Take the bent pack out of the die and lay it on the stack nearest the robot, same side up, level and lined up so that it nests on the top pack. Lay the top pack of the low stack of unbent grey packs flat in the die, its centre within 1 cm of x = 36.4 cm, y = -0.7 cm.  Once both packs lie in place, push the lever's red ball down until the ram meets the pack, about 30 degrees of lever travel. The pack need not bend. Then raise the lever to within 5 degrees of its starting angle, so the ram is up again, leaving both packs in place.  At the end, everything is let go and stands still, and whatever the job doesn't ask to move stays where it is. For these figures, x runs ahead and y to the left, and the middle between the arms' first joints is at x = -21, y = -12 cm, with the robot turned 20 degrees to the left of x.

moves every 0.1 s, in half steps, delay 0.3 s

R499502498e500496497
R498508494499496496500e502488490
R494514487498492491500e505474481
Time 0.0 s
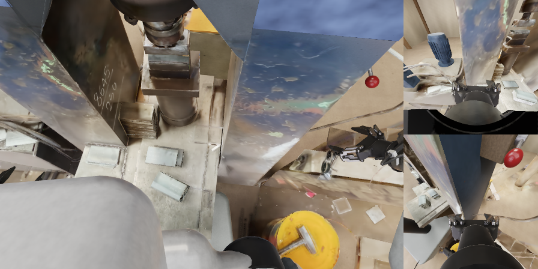C572 R604716318467583545580498561090e592672200 L383724301517561577598499479089e391677154

R488520479498490488500e507458471
R483526473498486486500e507444465
R473532465496484485500e509432464
R464534460496482485500e510420465
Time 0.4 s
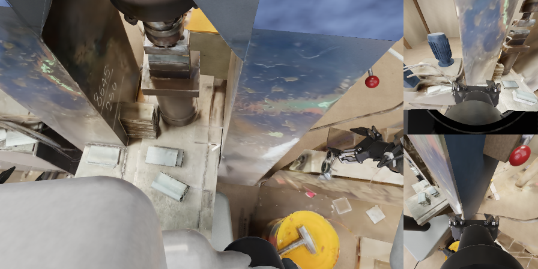C572 R604718317469584545578495563090e592668197 L383724301517561577598499479089e391677154

R451536457495480488500e510408468
R439538452496480493500e511400475
R427538447496480495500e510394484
R419536440494480500500e508392494
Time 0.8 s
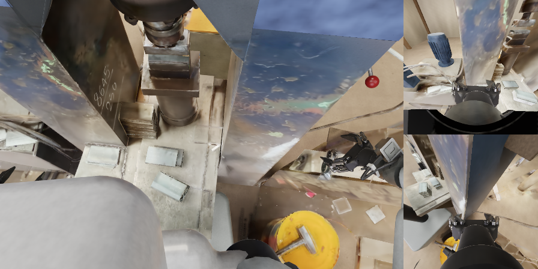C572 R598723312473587542569487571090e594655191 L383724301517561577598499479089e391677154

R409532438494482505500e508392506
R406530435494488508500e506394513
R405526433493492511500e504398523
R408520434493494514500e503406529
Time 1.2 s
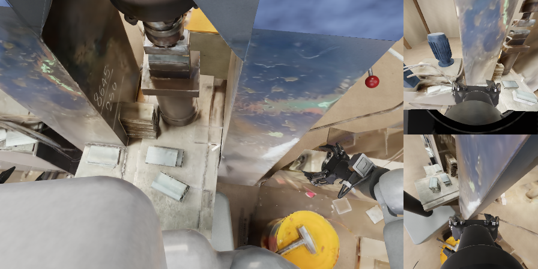C572 R583729304469587539559486579090e596634188 L383724301517561577598499479089e391677154

R416514437493498514500e503416534
R426510442492502512500e501428536
R435508447491502511500e501440536
R448504457492502509500e501452533
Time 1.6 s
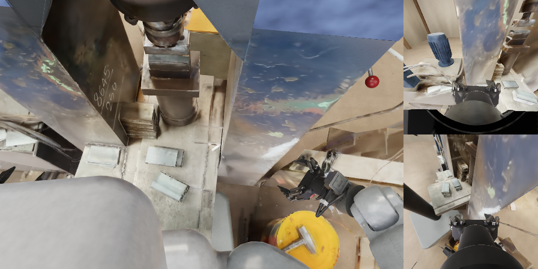C572 R565732294460584536557492582090e597616192 L383724301517561577598499479089e391677154

R463502468495504507500e501466526
R478502480497502505500e500480516
R487502487e501492507
R496502495
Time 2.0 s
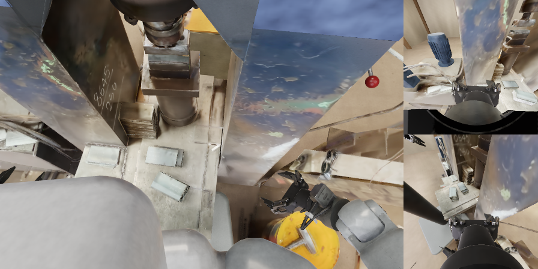C572 R554733286456583534560499580090e597605198 L383724301517561577598499479089e391677154

hold
hold
hold
L522498508506510508500
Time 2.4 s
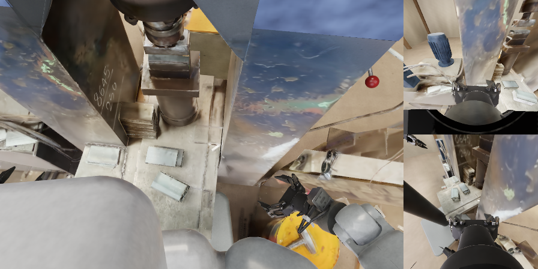C572 R552733284454582533560501580090e597603200 L383724301517561577598499479089e391677154

L541498515510520515500
L555500516511522517500
L554498518511522517500
L557498515511524517494e466482503
L554496518514524517494e465484505
L557500515513524515494
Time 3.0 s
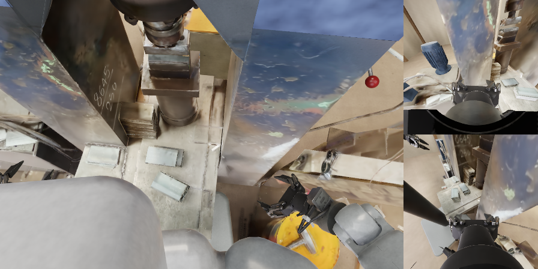C572 R552734284454582533560501580090e597603200 L390724303520557579594512467089e388675154

L554500515511522517500
L553498516511522517500
L555494519513522515500
L558494522514524517500
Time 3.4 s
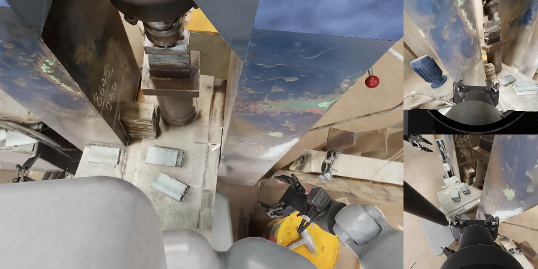C572 R552734284454582533560501580090e597603200 L401724307527553581584528454083e382673156

L562494521514526520500
L560494525515526521494
L562492527517524520494
L558490529517522520493
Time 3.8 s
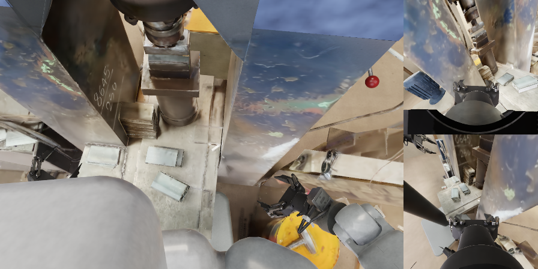C572 R552734284454582533560501580090e597603200 L413723311534549580568546443082e374675162

L558490529515520518500
L554486533515518518500
L552486534515516518500
L549482537517512517495
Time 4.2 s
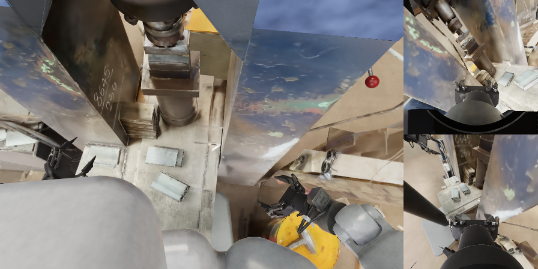C572 R552734284454582533560501580090e597603200 L423722316539546580552561440075e368678169

L548482538517510517495
L545480541517510517492
L543478542516508516495
L540476545517506514492
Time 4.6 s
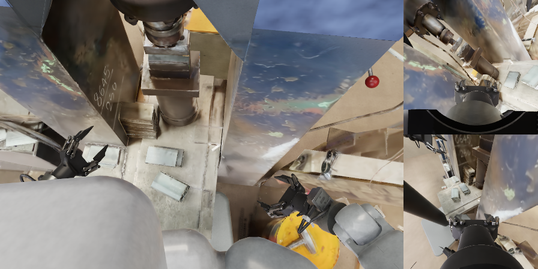C572 R552734284454582533560501580090e597603200 L433719324541542581536574443071e363685180

L541474546517504514495
L538474549517502514492
L540468550519502513494
L525480536512500508500
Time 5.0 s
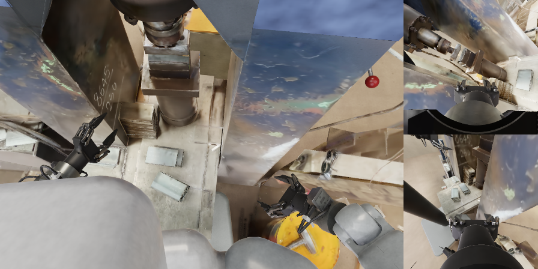C572 R552734284454582533560501580090e597603200 L440714333540536584524585452063e363693192

L526480538512500508494
L533476548517500514495
L530476542516500510500
L530478542515500511495
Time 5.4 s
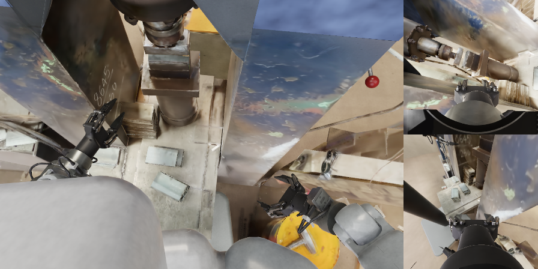C572 R552734284454582533560501580090e597603200 L446708343538529588516591463055e367701203

L530476545516498513495
L530476542515500511500
L518490524507500505500
L514492520507500505495
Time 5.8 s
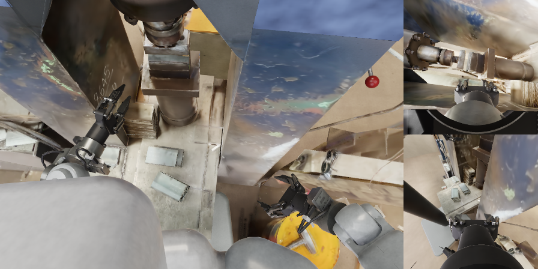C572 R552734284454582533560501580090e597603200 L452701354534520592506597476048e372706214

L515490521508500506495
L515490521507500505500
L513492518505500503500
L510494515505500503500
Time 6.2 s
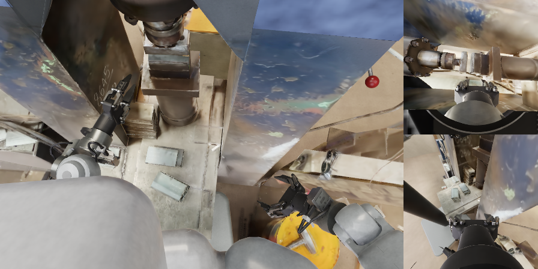C572 R552734284454582533560501580090e597603200 L455699359533517593502598482044e375709220

L507494512
L508496509503500503500
L506496508
L506498508503500503500
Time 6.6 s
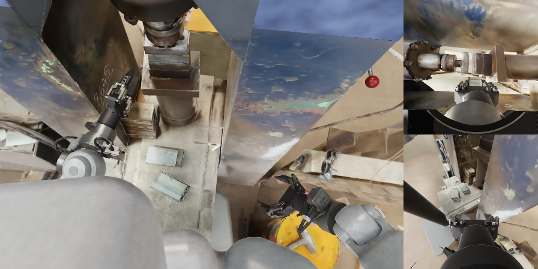C572 R552734284454582533560501580090e597603200 L457697363533513594499599486043e377710224

L508496509
L506498508503500500500
hold
L500504500
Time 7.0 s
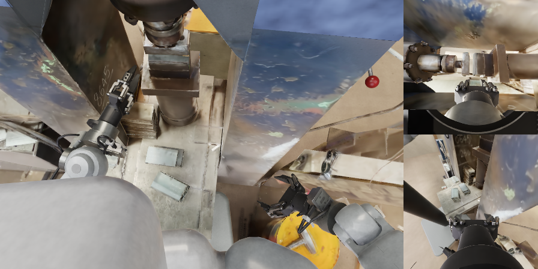C572 R552734284454582533560501580090e597603200 L458695364532512594497599488043e378710226

hold
hold
hold
L504502523498500501480
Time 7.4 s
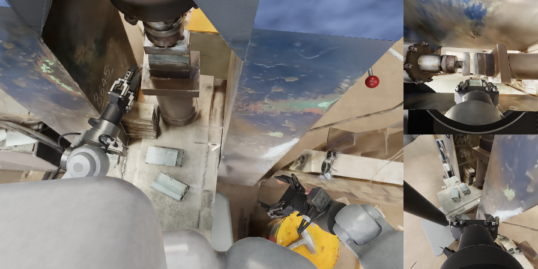C572 R552734284454582533560501580090e597603200 L458695365532511594498599489043e379711227

L507504546498500501480
L506500557501500502471
L505504556500500500481
L515502534500500500484
L526500515500498500494
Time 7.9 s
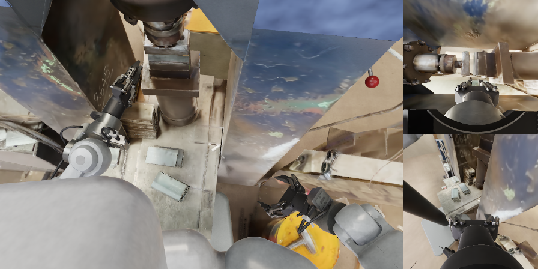C572 R552734284454582533560501580090e597603200 L460696371532512594497599489021e381711231

L537502500
L539500496
L539500493
L542500491
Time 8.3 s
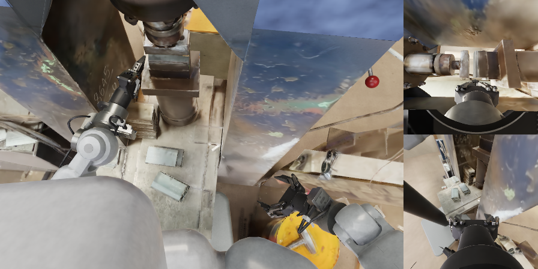C572 R552734284454582533560501580090e597603200 L463696376532512594497599489000e385713237

L532500494
L522500498
L507500496
L505500493
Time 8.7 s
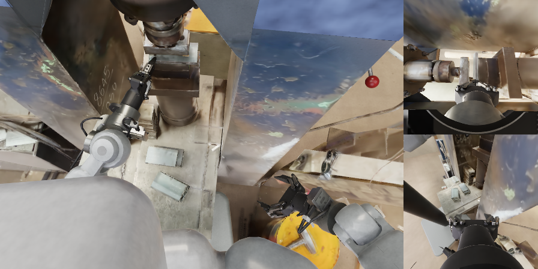C572 R552734284454582533560501580090e597603200 L472696375532512594497599488000e390714238

L508500470503500500514
L515500446504500499506
L543504458514500498510
L564502483526498497505
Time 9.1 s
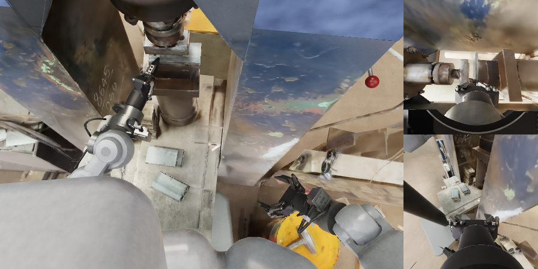C572 R552734284454582533560501580090e597603200 L472696374531511594497599489001e392714238

L559518495519498497505
L556524498518496500512
L560514500523496499511
L561522495518498500508
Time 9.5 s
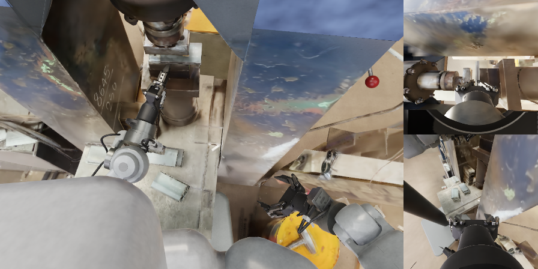C572 R552734284454582533560501580090e597603200 L481695368530498595498600503011e396716233

L543516511513496500506
L532510523507498499500
L526500525506498500500
L515498524
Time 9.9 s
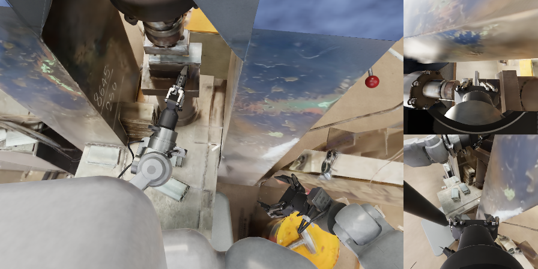C572 R552734284454582533560501580090e597603200 L493696368528483595499598518023e406718233

L510496521
L503496519
L500496516
L500496516
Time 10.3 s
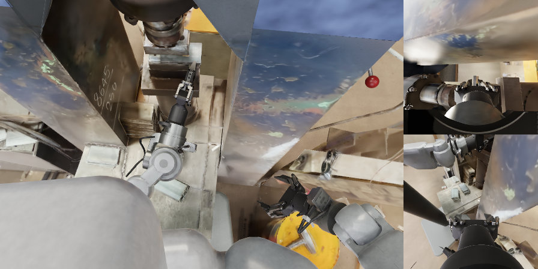C572 R552734284454582533560501580090e597603200 L498696373527480594499598521026e412718237

L500496516
L499496514
L499496514
L499496511
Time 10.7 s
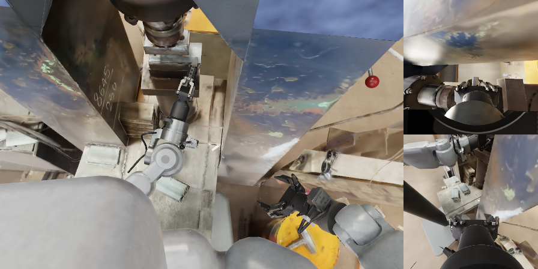C572 R552734284454582533560501580090e597603200 L499695375527480594499598521026e413718239

L498498507e492498512
L495500504e491498511
hold
hold
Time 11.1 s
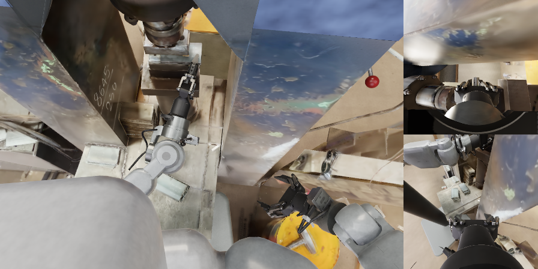C572 R552734284454582533560501580090e597603200 L499695377527480594499598521026e414717241

hold
hold
L498500501500500500474
L500500500500500500474
L500500500500500500485
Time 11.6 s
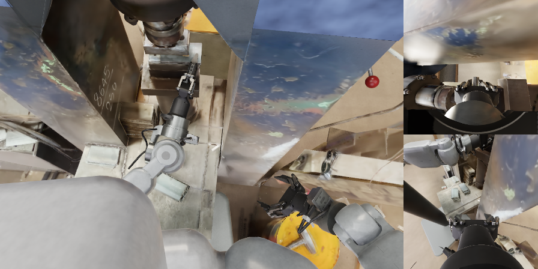C572 R552734284454582533560501580090e597603200 L499695377527480594499598521026e413717242

L500500500500500500488
L500500500500500500488
L500500500500500500488
L500494500
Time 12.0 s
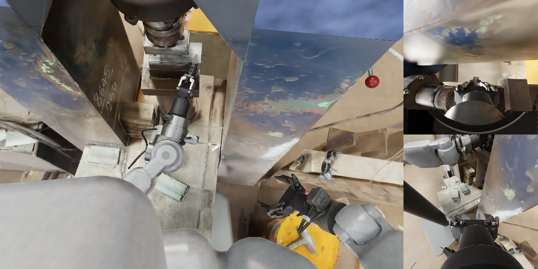C572 R552734284454582533560501580090e597603200 L499695377527480594499598521013e413717242

L500488500
L498486476
L497482450
L496484430502506499490
L497490424502510499490
L494492437502508499490
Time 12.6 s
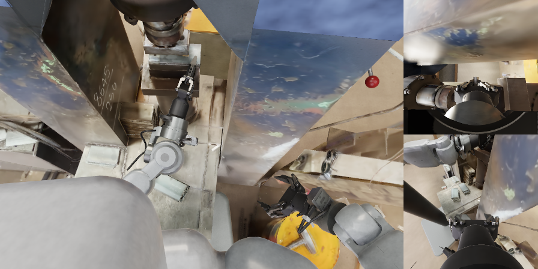C572 R552734284454582533560501580090e597603200 L498694375526481595498598520013e411717240

L494498437502508499490e478502443
L490500432502510499490e475500432
L487498438503508497490
L482494447507508496490
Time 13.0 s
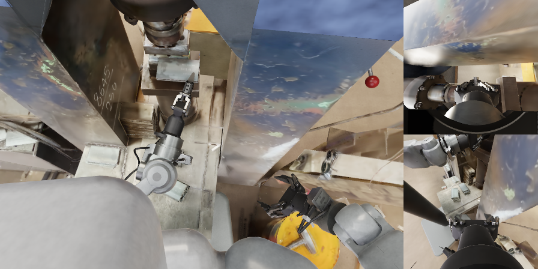C572 R552734284454582533560501580090e597603200 L497695361532482593499598520013e404718231

L483508446506510498490
L484518450503510497490
L487520453505512496490e474488457
L487524456506512498490e475488458
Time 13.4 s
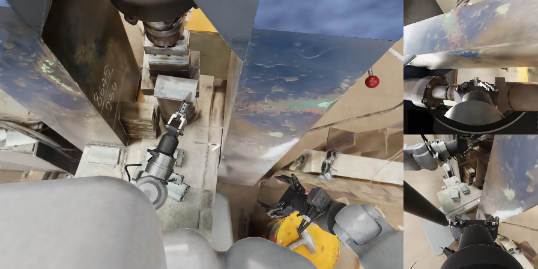C572 R552734284454582533560501580090e597603200 L495700349538483591500598519013e397717220

L479538460504510499490
L481542461504510499490
L486544462504510499490
L488544463503508500490
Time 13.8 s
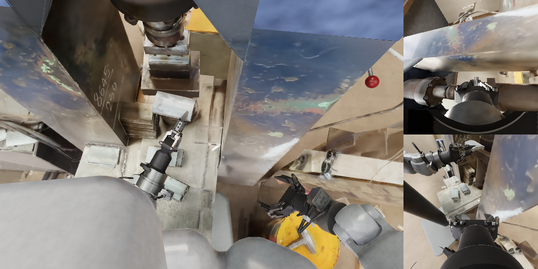C572 R552734284454582533560501580090e597603200 L493709339546482587502598519013e390714212

L489546465502508499490
L493546464503508497490
L495550465504508499490
L497552466502508499490
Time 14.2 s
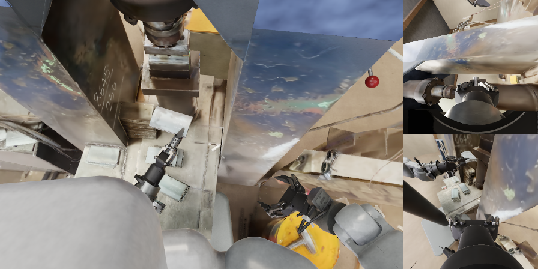C572 R552734284454582533560501580090e597603200 L490721330552482584504598519013e384711208

L496554467502506499490
L500548469504506499490
L502528480
L501518486
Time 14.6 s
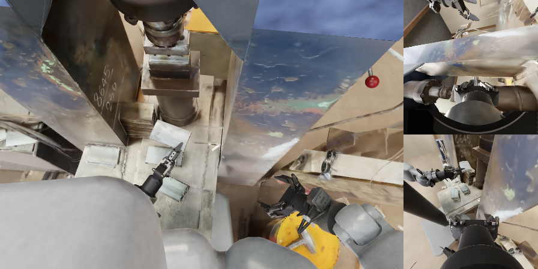C572 R552734284454582533560501580090e597603200 L489735322557482580505598519013e383710206

L501512486503504497490
L503516485
L501510489
L502504490
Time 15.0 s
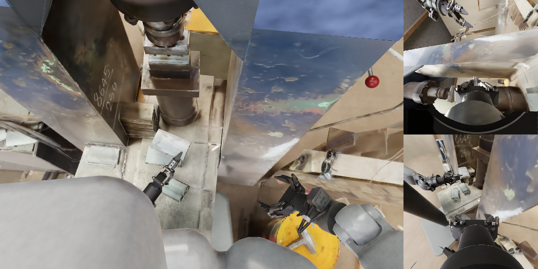C572 R552734284454582533560501580090e597603200 L488742319558482579505598519013e383710206

L504500492505502496490
L503496495
L503494497
L504492499
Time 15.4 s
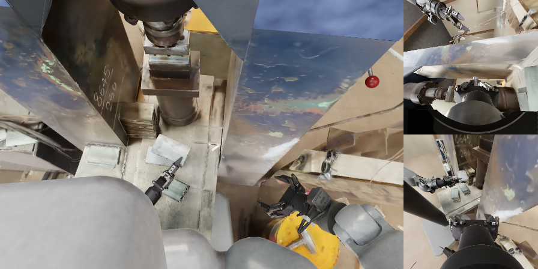C572 R552734284454582533560501580090e597603200 L488747316559483578505598518013e384711205

L503492497503502497490
L503492497
L503488500
L504486502
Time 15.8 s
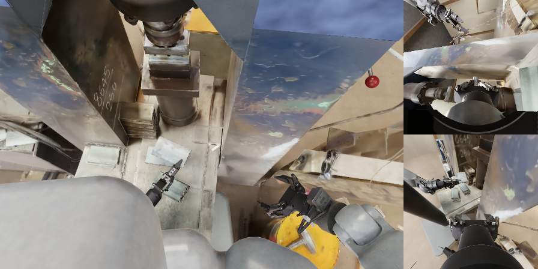C572 R552734284454582533560501580090e597603200 L488750315560483578505598518013e384711205

L504482502505502496490
L504482502505502496490
L503482503
L503482503
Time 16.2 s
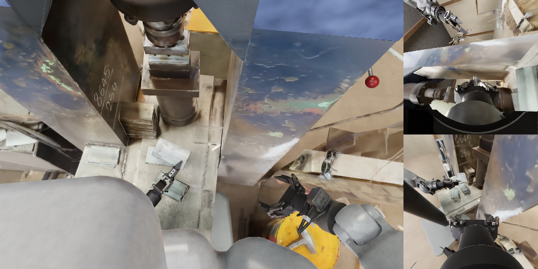C572 R552734284454582533560501580090e597603200 L488751314561483578505598518013e384711206

L503486503
L504488502
L503492500
L500496500
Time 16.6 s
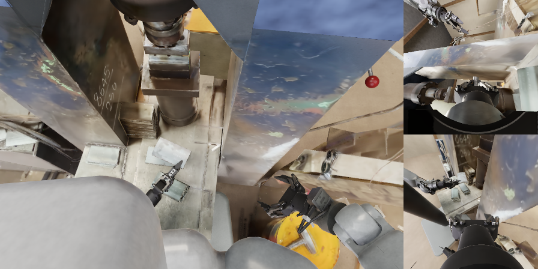C572 R552734284454582533560501580090e597603200 L488750314561482577506598519013e384711206

hold
hold
hold
R494502508e504506505
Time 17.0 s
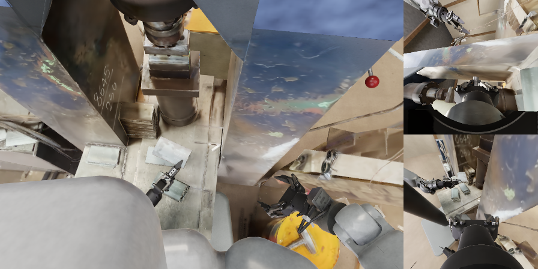C572 R552734284454582533560501580090e597603201 L489749314561481577507598520013e385711206

R470506530501500502500e518524521
R436508561502500506500e534548547
R399508582503498510500e546570574
R373504591503492510500e549586599
R349498588502488509500e545594622
R337490579501484507500e532594638
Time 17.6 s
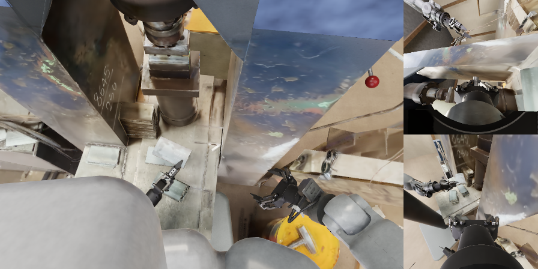C572 R545736292454582534561502579090e601609207 L489749314561480577507598520013e385711206

R329482560501478504500e515586649
R339474544503476500500e500574649
R352472522503474497500e486560639
R378476503502476496500e478546620
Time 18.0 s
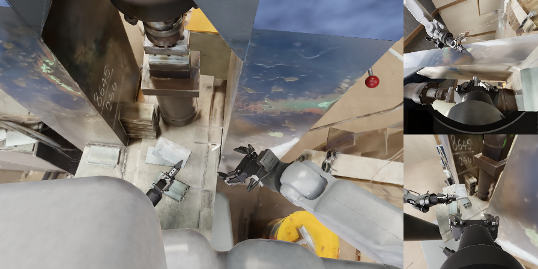C572 R519737308450581531557504582090e608626230 L489749314561480577507598520013e385711206

R406476500503480495500e476528596
R442480502503486497500e482514559
R470490499501492502500e492506525
R492496499
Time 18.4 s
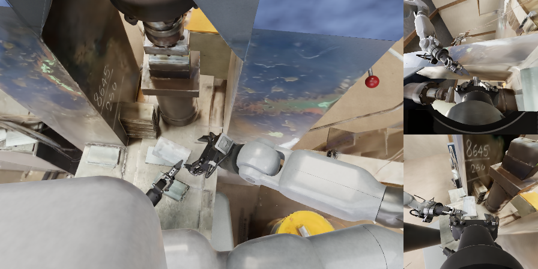C572 R492733313449583523543501590090e606637255 L489749314561480577507598520013e384711206

R500500500
hold
hold
R493508504
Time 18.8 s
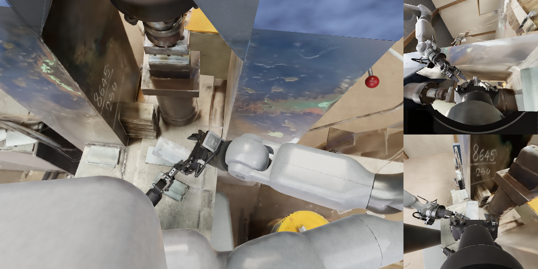C572 R489731313448582522540501592090e605639261 L489749314561480577507598520013e384711206

R487518506
R483526504
R481526503
R483524501
R483524501
R486522502e484502534
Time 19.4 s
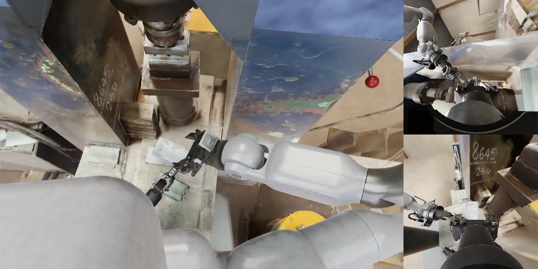C572 R486735315448582523540501591090e603641266 L489749314561480577507598520013e384711206

R490514501e488496526
R493510504502500499492
R490512506502502499492
R488514502500500500495
